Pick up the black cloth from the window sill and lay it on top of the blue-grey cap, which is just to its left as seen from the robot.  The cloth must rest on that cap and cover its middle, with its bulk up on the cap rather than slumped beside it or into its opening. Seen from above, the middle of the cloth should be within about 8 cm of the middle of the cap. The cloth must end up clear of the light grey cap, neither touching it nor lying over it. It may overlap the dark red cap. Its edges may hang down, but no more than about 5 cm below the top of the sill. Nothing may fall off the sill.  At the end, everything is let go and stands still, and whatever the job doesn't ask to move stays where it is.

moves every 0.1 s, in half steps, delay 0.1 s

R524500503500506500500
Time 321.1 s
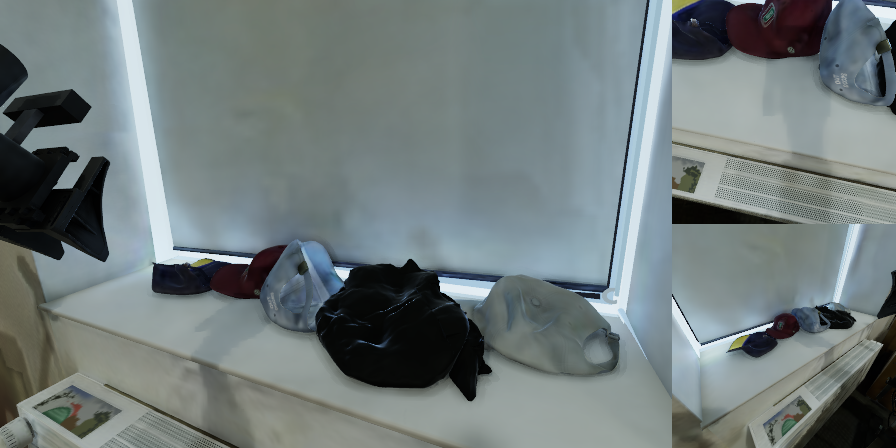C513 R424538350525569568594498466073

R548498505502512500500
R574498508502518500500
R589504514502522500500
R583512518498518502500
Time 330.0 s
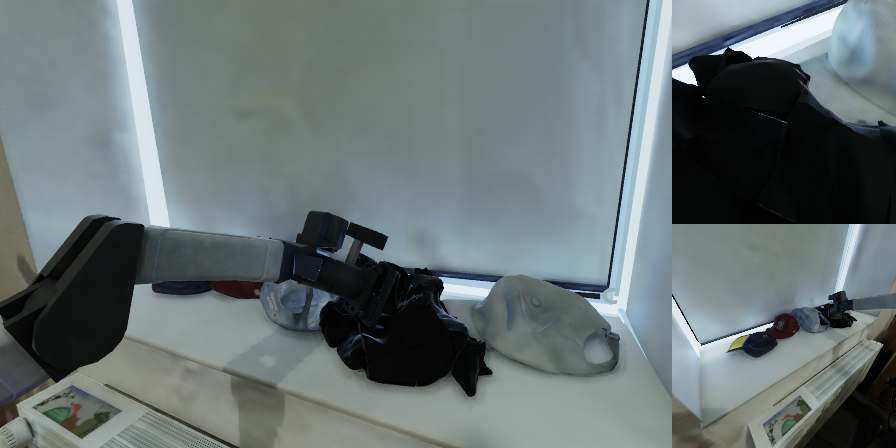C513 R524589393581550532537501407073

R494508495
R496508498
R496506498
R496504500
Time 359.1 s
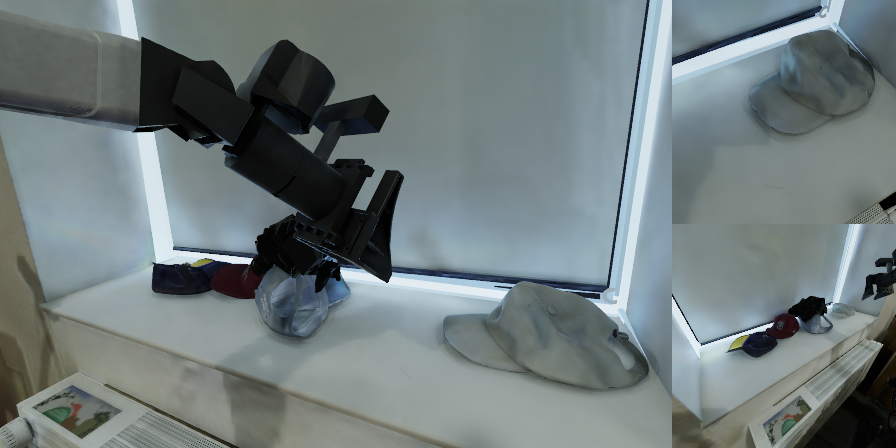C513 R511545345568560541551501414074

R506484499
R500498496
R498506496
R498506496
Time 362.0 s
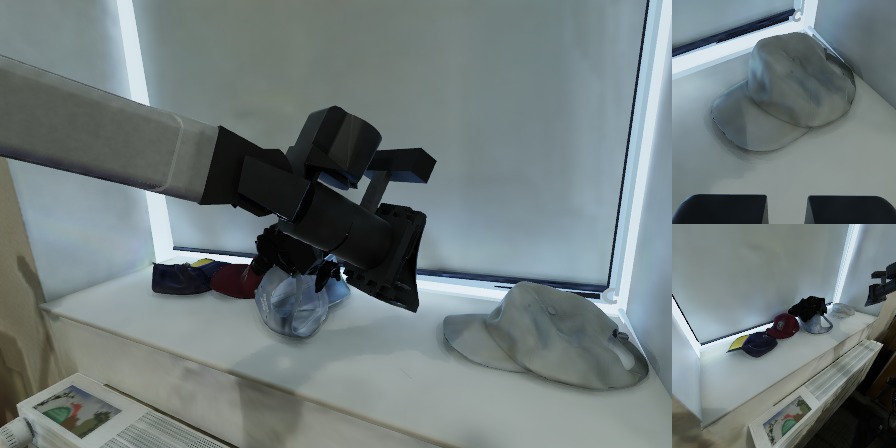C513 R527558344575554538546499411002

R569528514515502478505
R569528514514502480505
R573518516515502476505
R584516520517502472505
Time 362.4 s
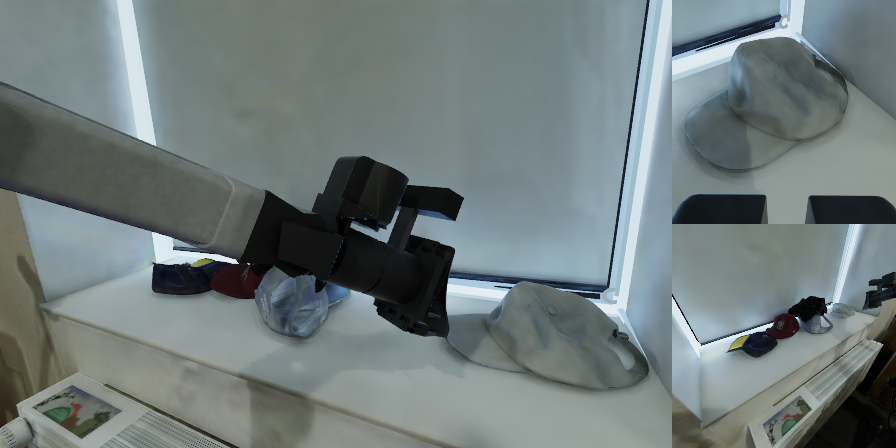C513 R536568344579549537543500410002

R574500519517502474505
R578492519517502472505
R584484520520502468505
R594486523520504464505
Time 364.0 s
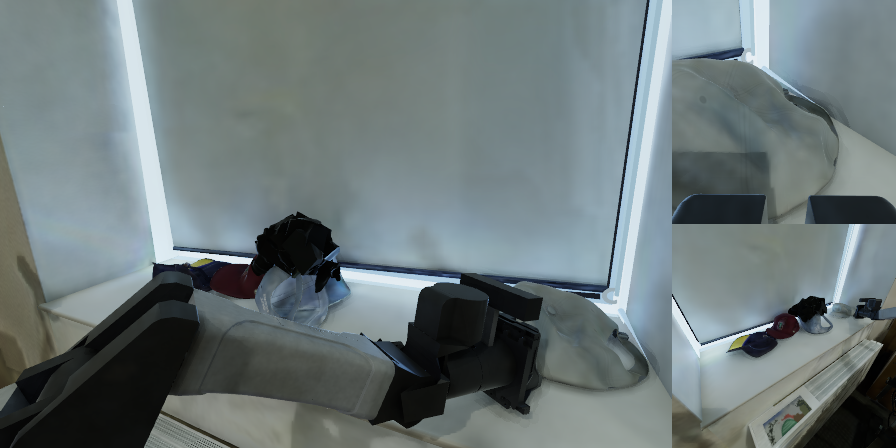C513 R573591352591519538538502407002

R487502541504494498505
R483502542504492500505
R478502552504492500505
R475502562504490500505
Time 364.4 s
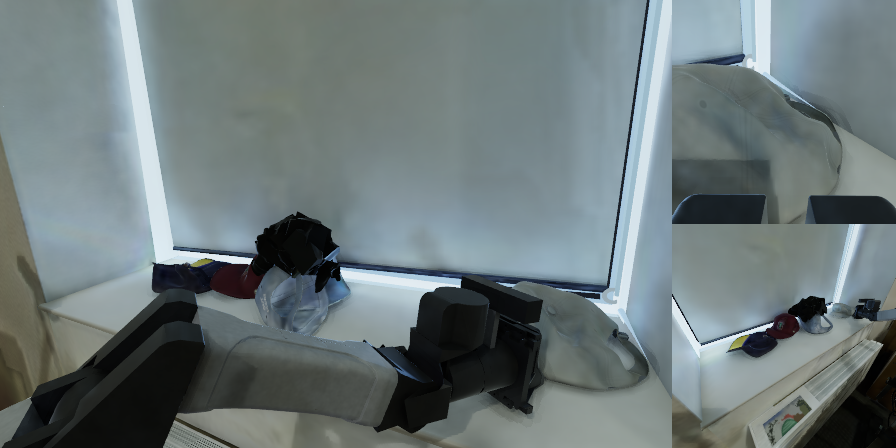C513 R573591353591518538538502408002

R473502563502490500505
R473502559502490500505
R473502555502490502505
R474502551504490500505
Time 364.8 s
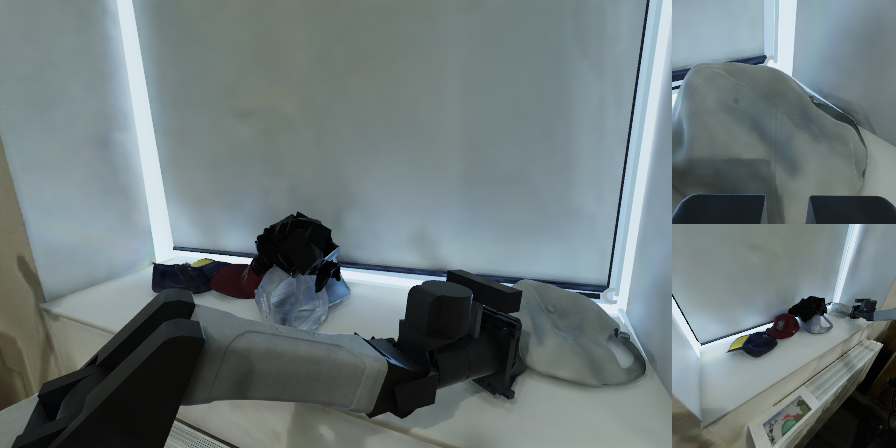C513 R570591360589518541542502409002

R476504548504492500505
R476504548504492500505
R479504540504492500505
R479502540504492500500
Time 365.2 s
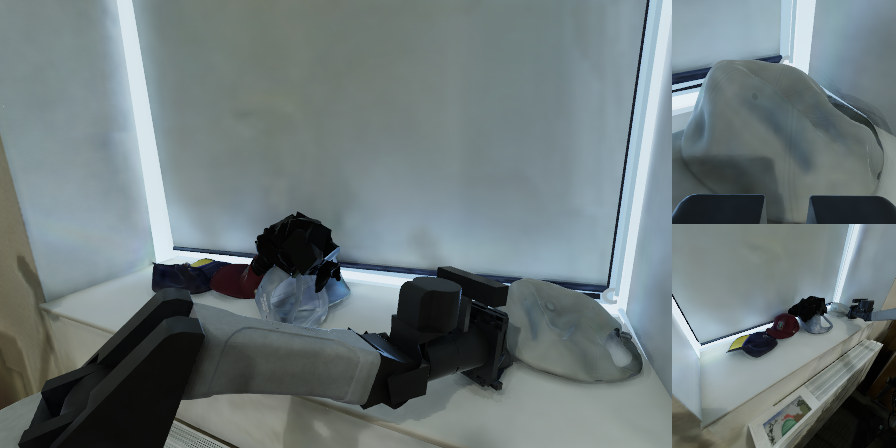C513 R568591365588518544544502410003

R480502538502492502500
R479502540502492502500
R482502536504494500500
R482502538504492500500
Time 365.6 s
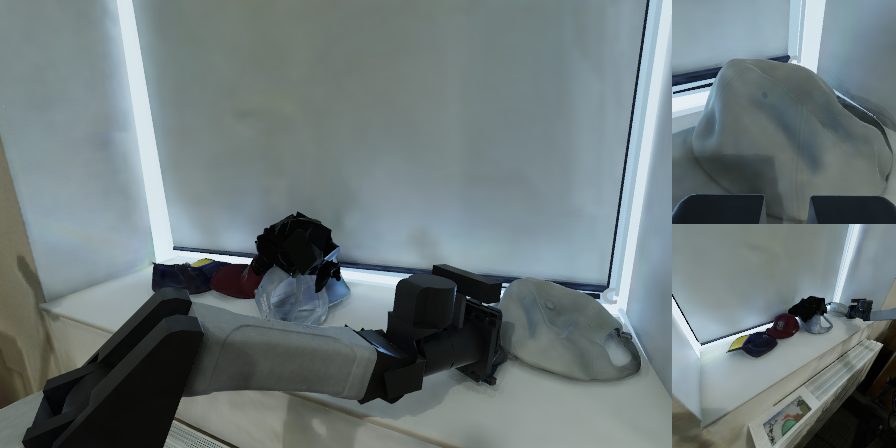C513 R567591366588518545545502411003

R482504538504492500500
R482502538504492500500
R482502534504494500500
R482502530502494502500
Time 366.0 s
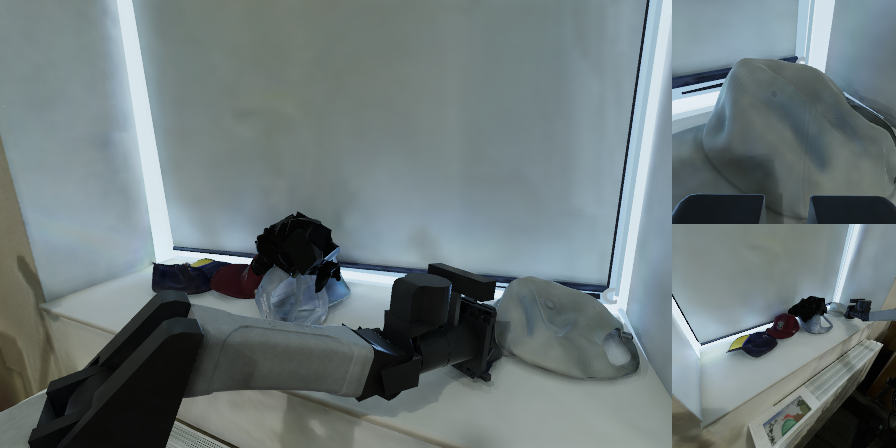C513 R566591369587518546546502411003

R485502526502494502500
R487502525504494502500
R487502525504494500500
R487502525504494500500
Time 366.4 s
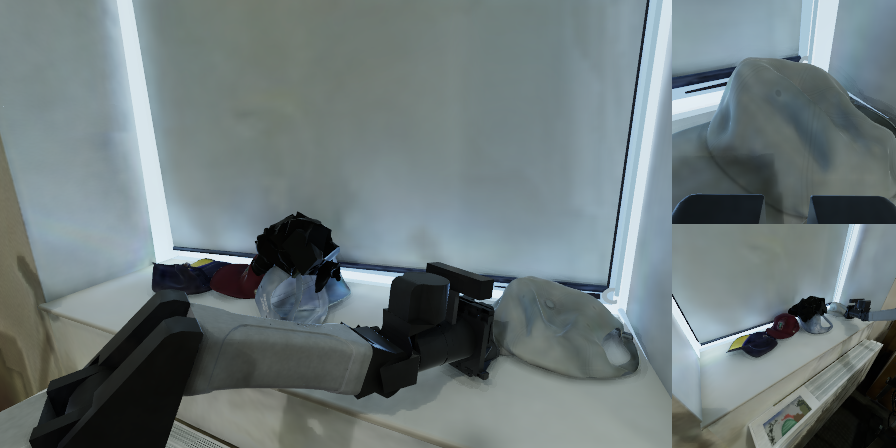C513 R566591369587518546546502411003

R488502521
R490502519
R492502513
R495502507
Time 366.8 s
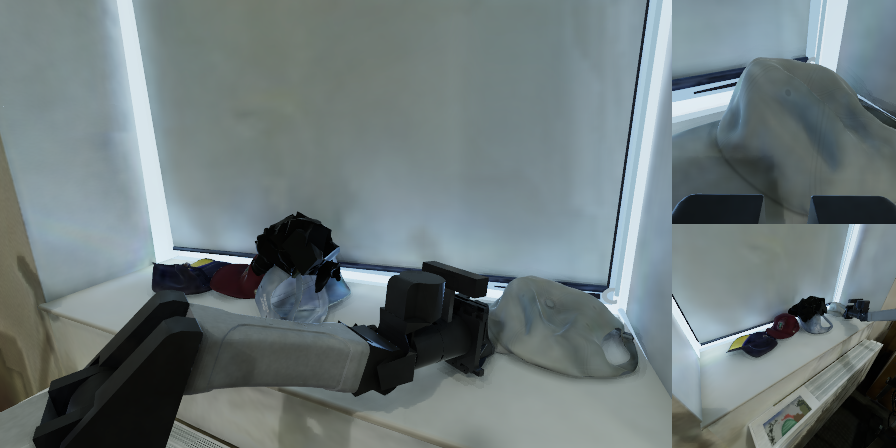C513 R564591372586518547548502412003

hold
hold
hold
hold
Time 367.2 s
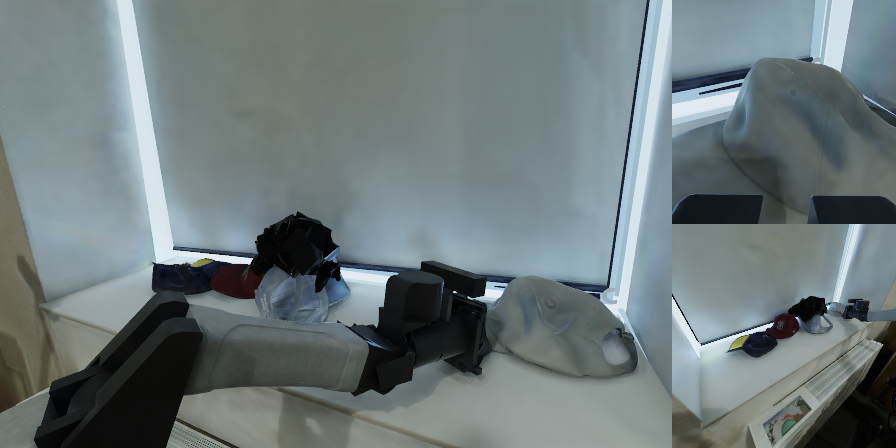C513 R564591373586517548549503413003

R502502496
R502502496
R483490486498502502540
R464480478495502506540
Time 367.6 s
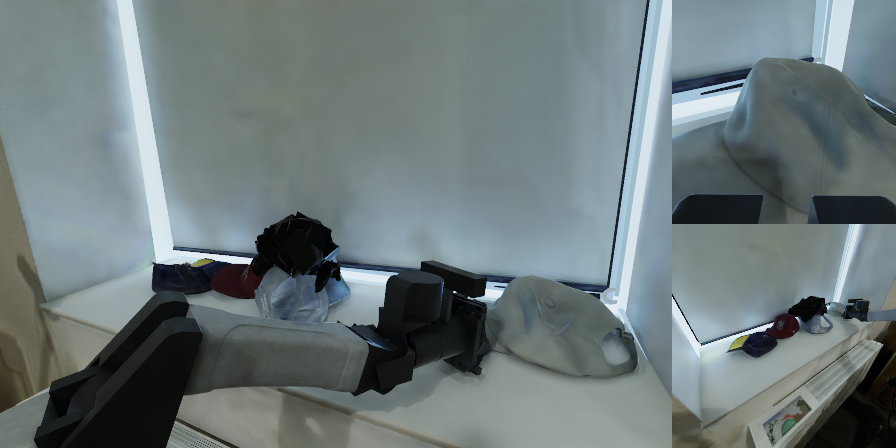C513 R564591373585517549550504413010

R448466462491504509540
R450454448491506511536
R450434444491506511523
R452414444493508509508
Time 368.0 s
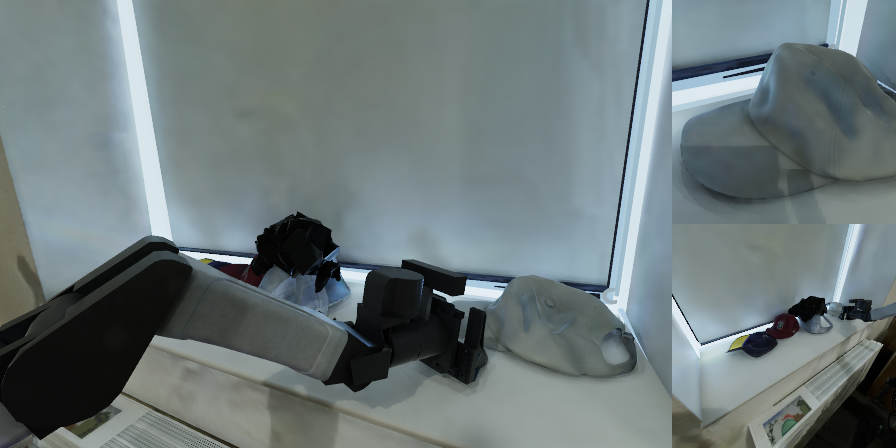C513 R553591371582524551552504415071

R444384441491508511500
R439356439491506511500
R463362453494506503500
R461354453494506503500
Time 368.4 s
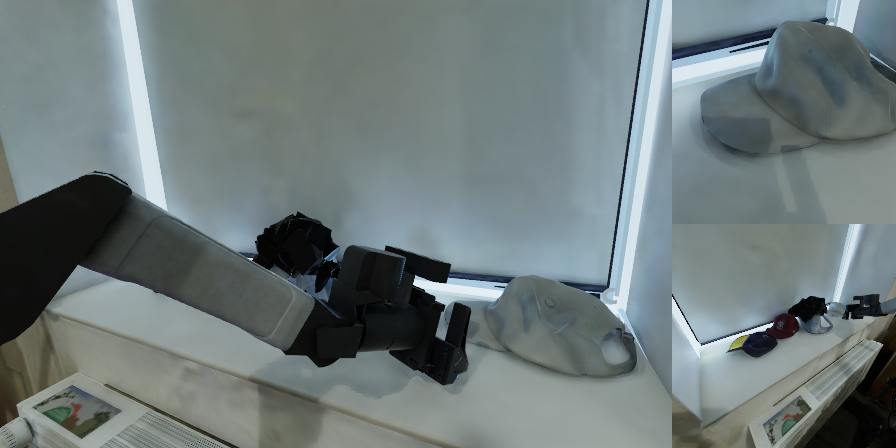C513 R541585363579536549552503414075

R446366447489506509500
R419382432482506520500
R410376429481506522500
R406370429481504522500
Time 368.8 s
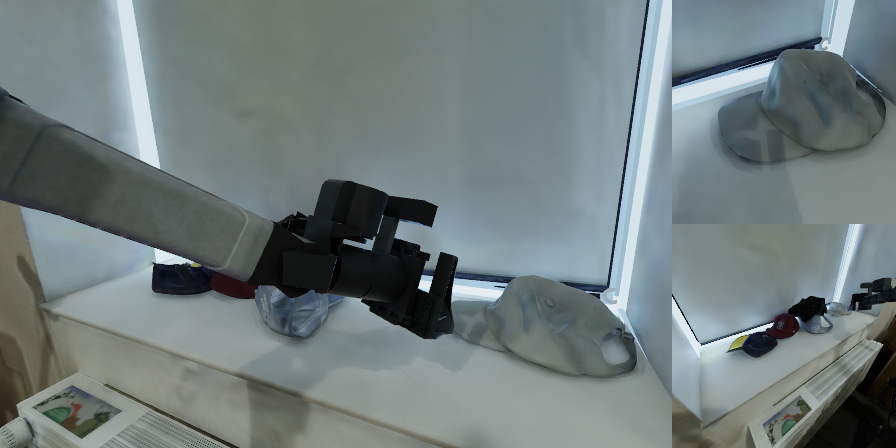C513 R532565357577543548552503414075

R400372428479504524500
R403392432479504524500
R411404435479504522500
R439424451486504515500
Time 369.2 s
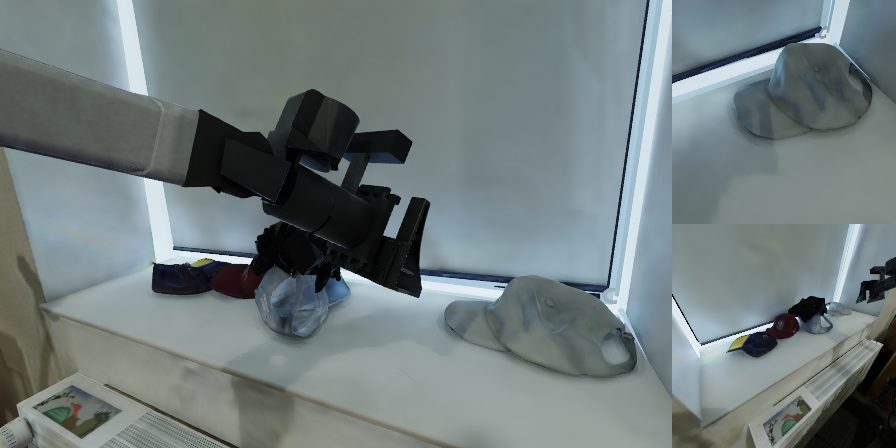C513 R520552350571554545552503415075

R462438461491504505500
R479448471494506499500
R487450476496506496500
R492442479499504492500
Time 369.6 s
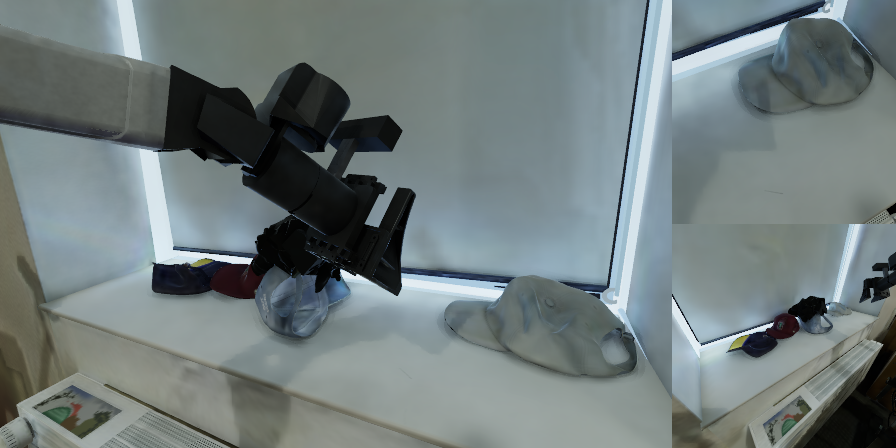C513 R513550347567562542552502415075

R496438481501504490500
R500438486503504488500
R505446491503504488500
R507468495501502492500
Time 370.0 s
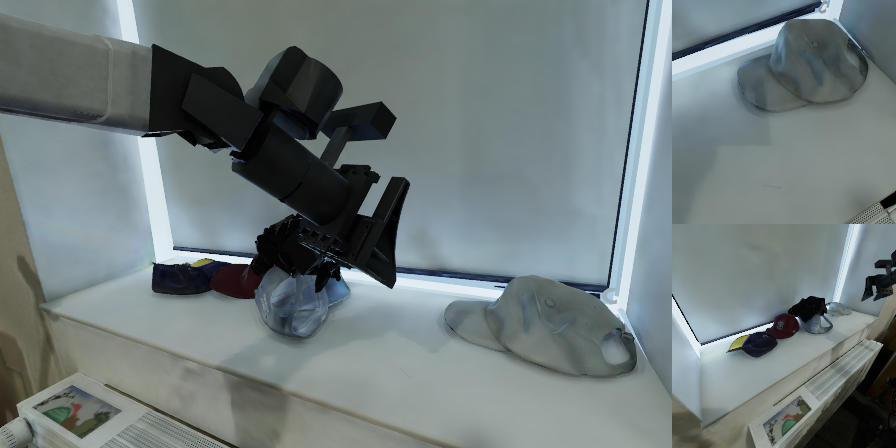C513 R512545345568561541551501414075

R504494496
R502516496
R500520498
R500520498
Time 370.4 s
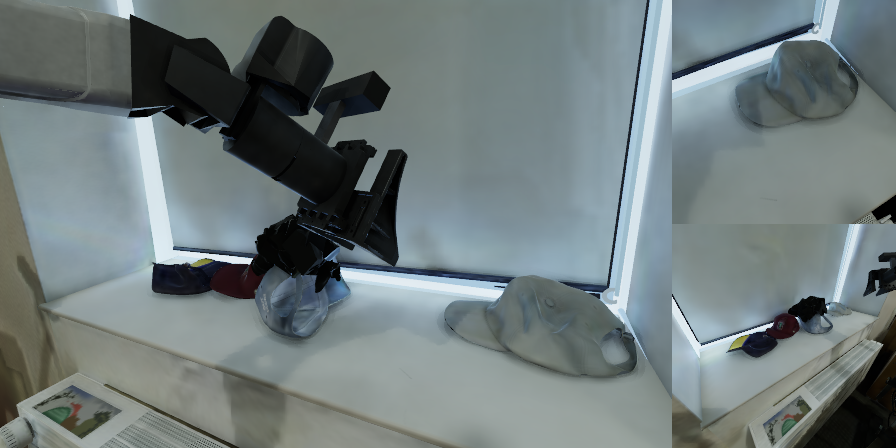C513 R513540345571557541550501413075

R500518498
R500518498
R500518498
R500516500
R500518500
R500516500
R500516500
R500516500
R500516500
R500516500
R498514502
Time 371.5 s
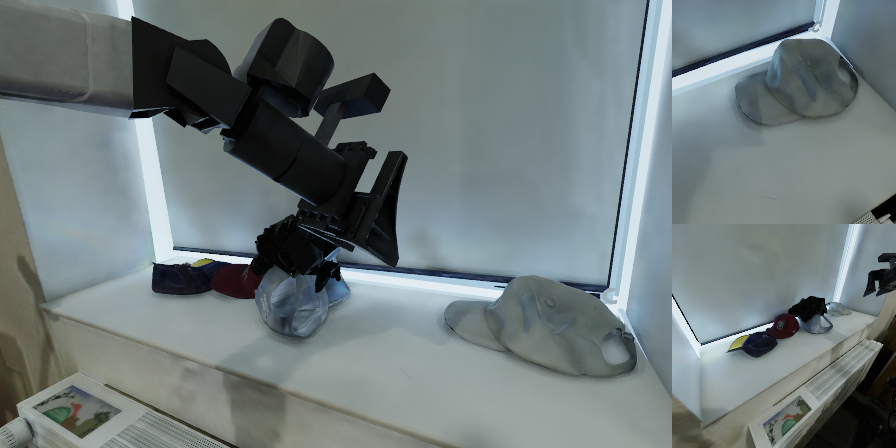C513 R513541345570558541550500414075

R498508500
hold
hold
hold
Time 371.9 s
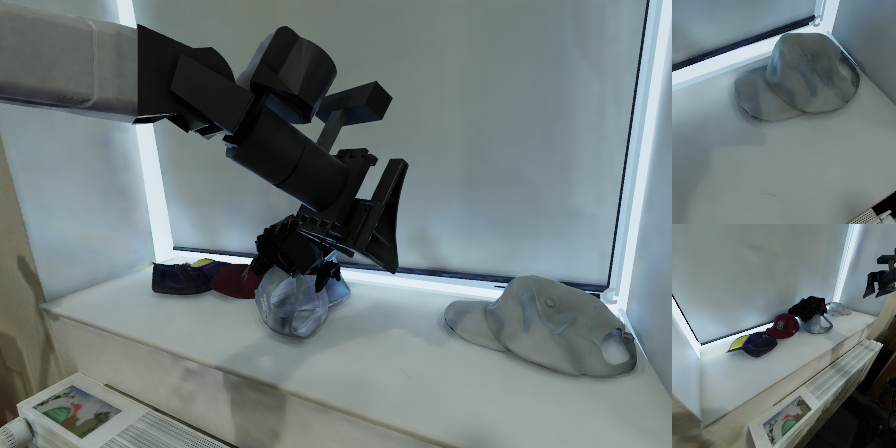C513 R513543344570559541550500414075

hold
hold
hold
hold
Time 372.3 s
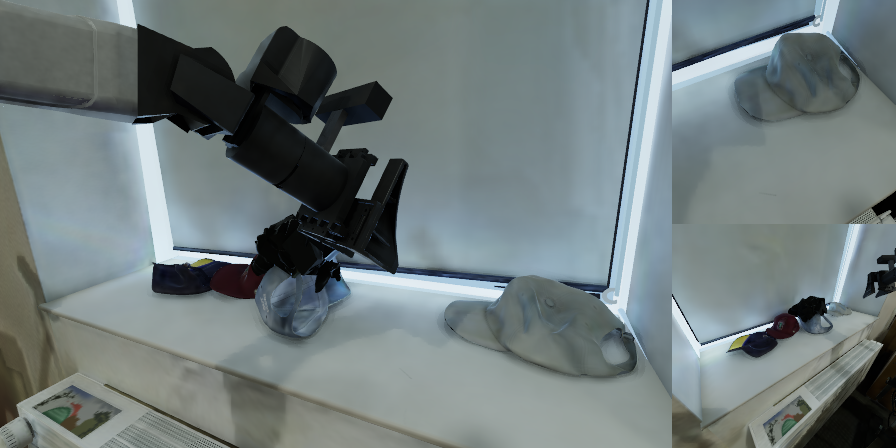C513 R513543344570559541550500414075

hold
hold
hold
hold
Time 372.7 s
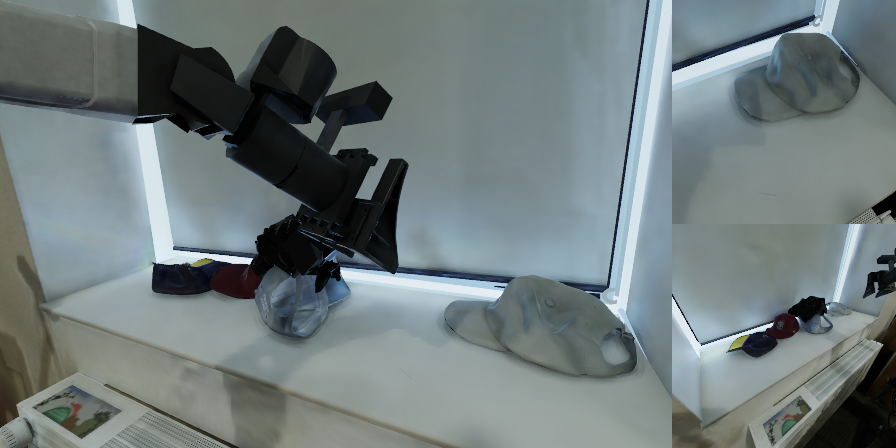C513 R513543344570559541550500414075

hold
hold
hold
hold
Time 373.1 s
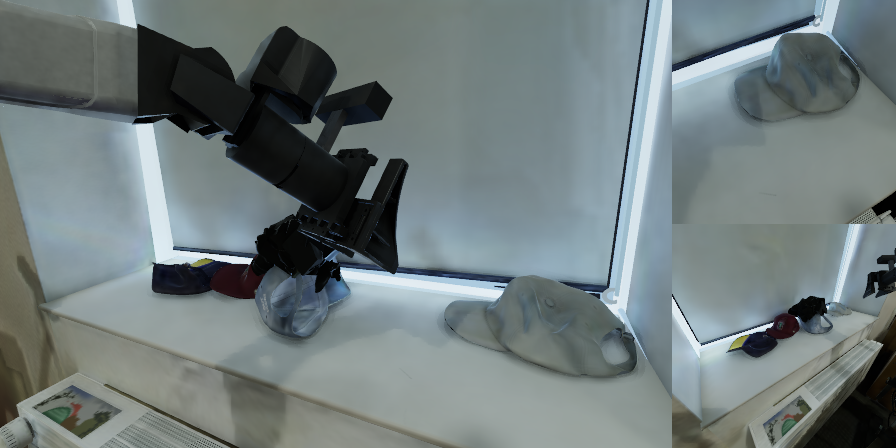C513 R513543344570559541550500414075

done
